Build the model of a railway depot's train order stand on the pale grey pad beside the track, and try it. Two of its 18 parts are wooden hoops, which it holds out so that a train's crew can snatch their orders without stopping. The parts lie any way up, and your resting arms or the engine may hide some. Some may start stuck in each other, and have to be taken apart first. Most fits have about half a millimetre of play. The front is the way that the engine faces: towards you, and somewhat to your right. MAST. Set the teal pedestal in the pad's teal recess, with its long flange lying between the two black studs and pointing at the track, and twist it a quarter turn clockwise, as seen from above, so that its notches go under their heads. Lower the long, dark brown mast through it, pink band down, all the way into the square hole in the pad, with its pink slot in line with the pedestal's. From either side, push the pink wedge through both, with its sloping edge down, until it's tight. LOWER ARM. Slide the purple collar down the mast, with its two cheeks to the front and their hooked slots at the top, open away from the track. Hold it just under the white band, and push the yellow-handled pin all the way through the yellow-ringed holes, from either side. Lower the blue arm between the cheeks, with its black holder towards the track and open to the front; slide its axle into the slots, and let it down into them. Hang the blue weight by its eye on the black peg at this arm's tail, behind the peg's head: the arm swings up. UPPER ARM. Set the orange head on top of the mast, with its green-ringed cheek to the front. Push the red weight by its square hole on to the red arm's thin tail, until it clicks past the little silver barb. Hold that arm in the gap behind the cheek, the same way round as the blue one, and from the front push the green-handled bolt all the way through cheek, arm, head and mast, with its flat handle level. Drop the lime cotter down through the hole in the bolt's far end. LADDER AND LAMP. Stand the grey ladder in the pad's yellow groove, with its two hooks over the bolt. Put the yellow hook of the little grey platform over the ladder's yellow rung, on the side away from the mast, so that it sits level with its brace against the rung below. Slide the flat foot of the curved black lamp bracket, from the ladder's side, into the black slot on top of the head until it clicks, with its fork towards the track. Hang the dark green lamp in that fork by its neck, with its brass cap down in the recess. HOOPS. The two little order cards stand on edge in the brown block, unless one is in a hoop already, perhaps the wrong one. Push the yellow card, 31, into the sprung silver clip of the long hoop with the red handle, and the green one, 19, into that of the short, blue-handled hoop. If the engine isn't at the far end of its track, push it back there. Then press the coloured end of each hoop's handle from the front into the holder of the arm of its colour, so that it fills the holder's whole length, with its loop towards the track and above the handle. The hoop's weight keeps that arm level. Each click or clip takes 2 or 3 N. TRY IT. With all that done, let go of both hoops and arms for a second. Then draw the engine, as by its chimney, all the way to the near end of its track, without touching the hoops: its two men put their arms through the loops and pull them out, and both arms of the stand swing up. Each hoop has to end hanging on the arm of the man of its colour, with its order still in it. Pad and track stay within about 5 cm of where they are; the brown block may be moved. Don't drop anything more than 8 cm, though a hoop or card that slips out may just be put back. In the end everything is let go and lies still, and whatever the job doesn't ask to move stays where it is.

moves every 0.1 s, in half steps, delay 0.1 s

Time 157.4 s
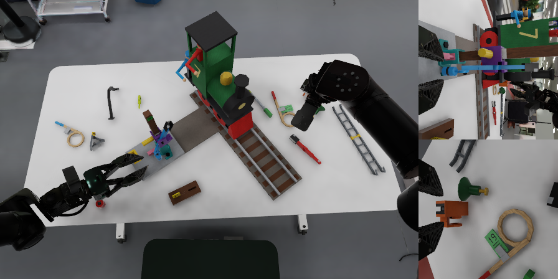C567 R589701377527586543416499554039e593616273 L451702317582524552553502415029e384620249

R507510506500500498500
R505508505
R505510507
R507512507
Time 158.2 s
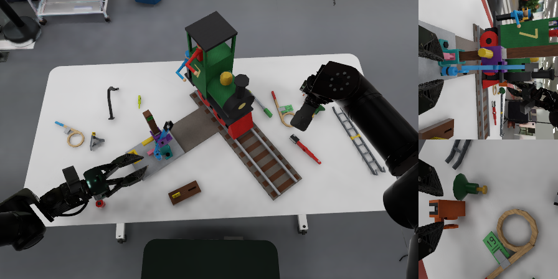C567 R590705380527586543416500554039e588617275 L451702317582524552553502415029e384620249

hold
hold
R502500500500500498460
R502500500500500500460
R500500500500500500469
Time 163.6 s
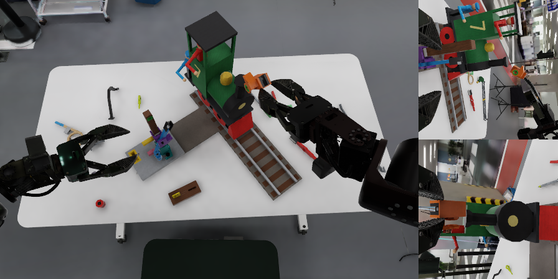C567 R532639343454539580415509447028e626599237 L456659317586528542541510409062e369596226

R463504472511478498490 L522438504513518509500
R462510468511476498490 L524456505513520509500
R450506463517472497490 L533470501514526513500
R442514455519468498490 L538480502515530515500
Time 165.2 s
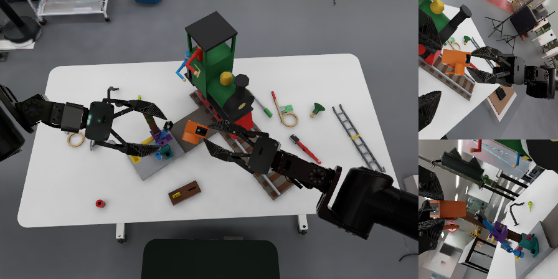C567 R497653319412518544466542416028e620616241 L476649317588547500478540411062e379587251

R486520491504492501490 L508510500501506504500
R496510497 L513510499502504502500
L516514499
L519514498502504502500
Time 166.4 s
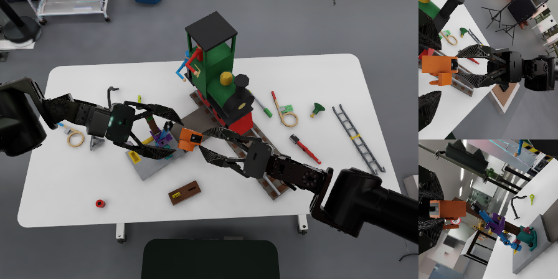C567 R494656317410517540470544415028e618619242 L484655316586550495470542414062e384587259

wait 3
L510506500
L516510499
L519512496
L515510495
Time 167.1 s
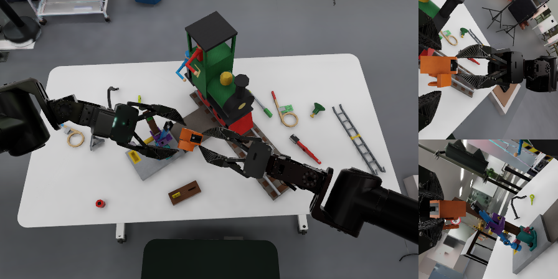C567 R494656317410517540470544415028e618619242 L486656317586550495471542414062e384588260

L511506496
L509506498
L511506498
L513508499
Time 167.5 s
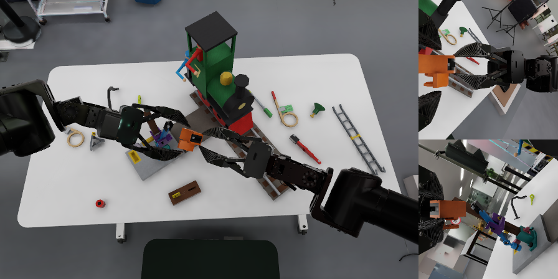C567 R494656317410517540470544415028e618619242 L488658316586550495471542414062e385588261

L513508499
L507506497
hold
hold
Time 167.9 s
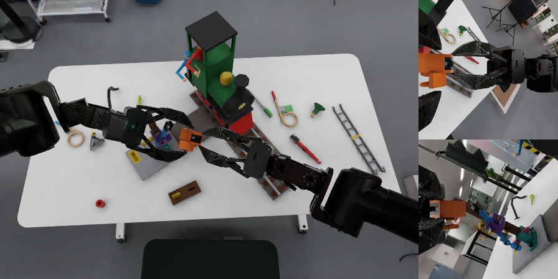C567 R494656317410517540470544415028e618619242 L490659316586550495470542414062e386588262

hold
L500500500502500500460
L500500500502500500460
L500498500500500500460
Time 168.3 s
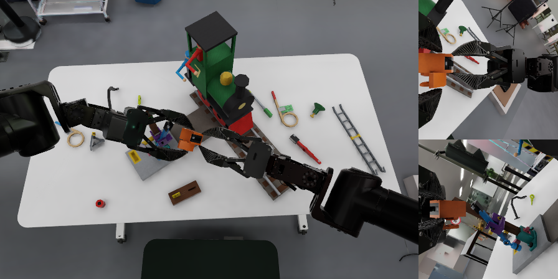C567 R494657317410517540470544415028e618619242 L490659316586550495470543415052e386588262

L500498500500500500460
L500500500500500500460
L500500500500500500460
hold
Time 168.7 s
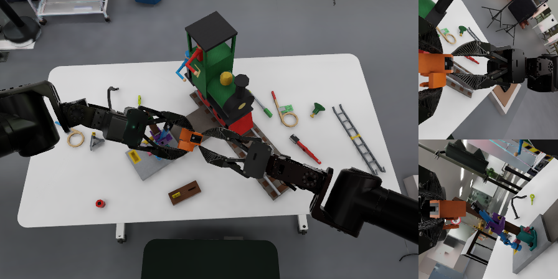C567 R494656317410517540470544415028e618619242 L490659316586550495470543415048e386588262

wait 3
R500500502500500500514
R500500502500500500514
R500500500500500500512
R502500500498500500506
hold
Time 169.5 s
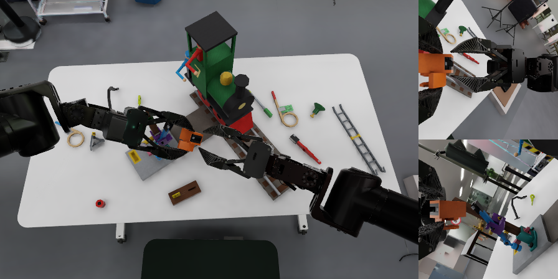C567 R494656317410517540470543415039e618619242 L490659316586550495470543415048e386588262

hold
hold
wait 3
R520496492
R541492482
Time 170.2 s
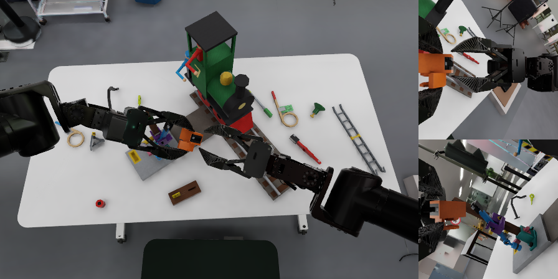C567 R495656317410517540470543415040e619618241 L490659316586550495470543415048e386588262

R558492475
R565492471
R556496477
R531500488 L526486493495498485490
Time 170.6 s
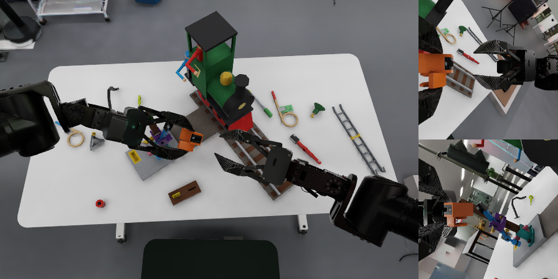C567 R505654312410517540470543415040e624612235 L490659316586550495470543415048e386589262

R509502496 L552472484490496471490
L559468481484494466490
L552466486484492466490
L538464496486488467490
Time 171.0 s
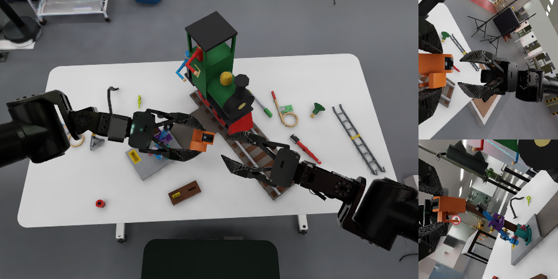C567 R508654312410517540470543415040e625610233 L499653314594533496482541411048e388593263

L527464499486488467490
L513462505486486467490
L504464511486482469490
L488468518486480471490
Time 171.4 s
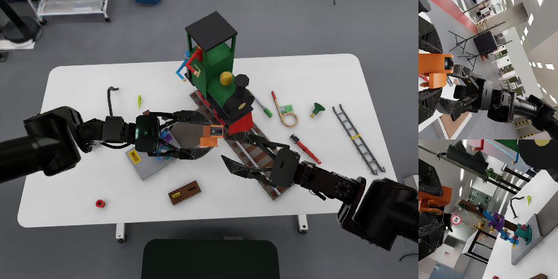C567 R508654312410517540470543415040e625610233 L504645314600509503500535406048e388600263

L477470522486480471490
L461474529487478473490
L453478531487476475490
L440486533486474477490
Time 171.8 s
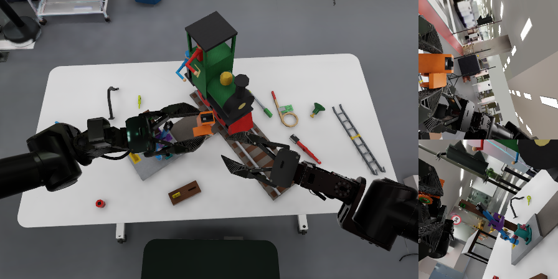C567 R508654312410517540470543415040e625610233 L498638319598490518520524405048e386605260

L435490529488474479490
L453496519493482486490
L452498517492484488490
L439498520492480488490
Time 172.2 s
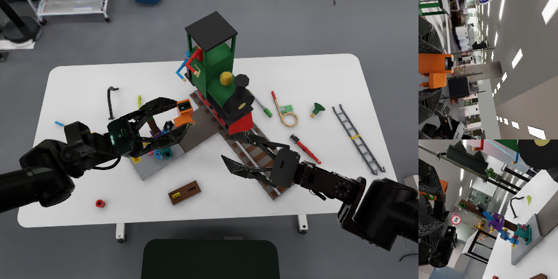C567 R508654312410517540470543415040e625610233 L488636325592480533536514408048e383608254

L430502520492478488490
L436504515492482490490
L442506513491484492490
L449506510495486493490
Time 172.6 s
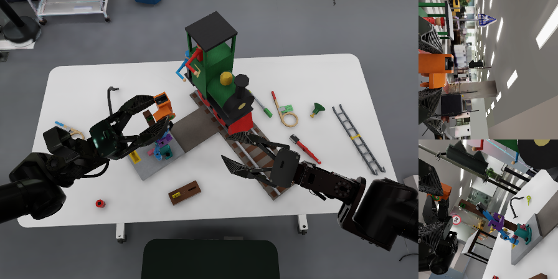C567 R508654312410517540470543415040e625610233 L475636329585476547549506413048e380609249

L460504506495488495490
L466506507496490497490e490506478
L479502504498494498490
L487510501
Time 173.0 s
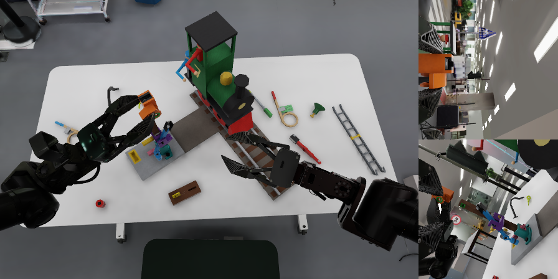C567 R508654312410517540470543415040e625610233 L467637330580474554556502417048e378609245

L489514502498498500490
L489514502
L492512500498496498490
L491514502
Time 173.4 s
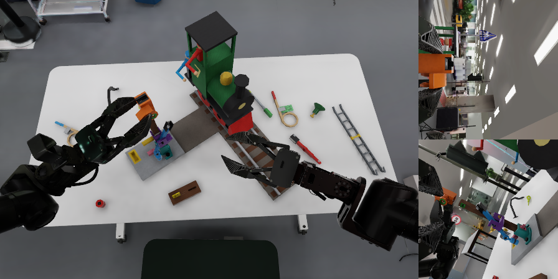C567 R508654312410517540470543415040e625610233 L465639331579474555557501418048e378611245

L494516501
L494510501
L496506499
hold
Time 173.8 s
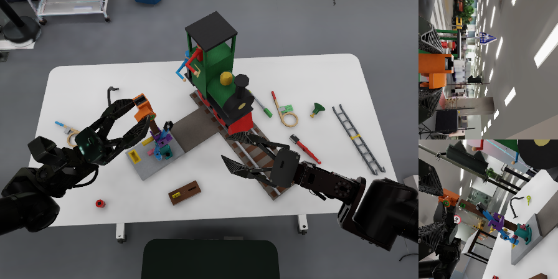C567 R508654312410517540470543415040e625610233 L463641331579474556558500419048e379612245

hold
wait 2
L500506500
L500512500
L502514500
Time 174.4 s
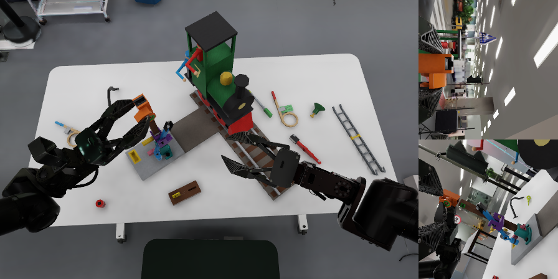C567 R508654312410517540470543415040e625610233 L463642331579474556558500419048e379612245

L502514500
L500514500
L500512500
L500506500
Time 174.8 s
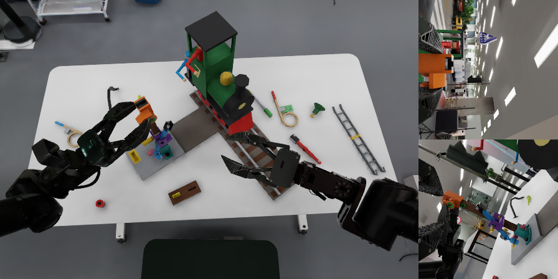C567 R508654312410517540470543415040e625610233 L463644331579474556558500419048e380614246

hold
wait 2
L500510500
L500520500
L500516500
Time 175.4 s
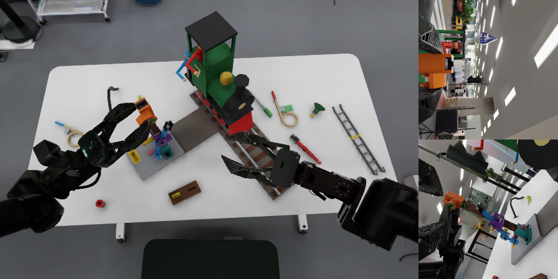C567 R508654312410517540470543415040e625610233 L463646331578474556558500419048e381615247

L500514500
L500514500
L502516500
L500514500
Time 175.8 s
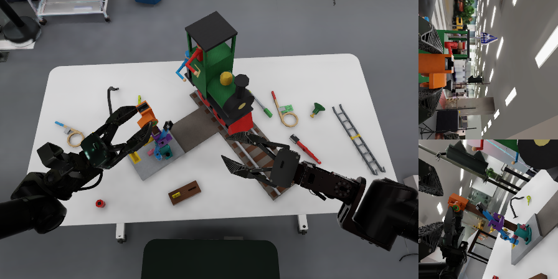C567 R508654312410517540470543415040e625610233 L463649331579474556558500419048e382617248

L500514500
L500516500
L502512500
L502504500e498506491
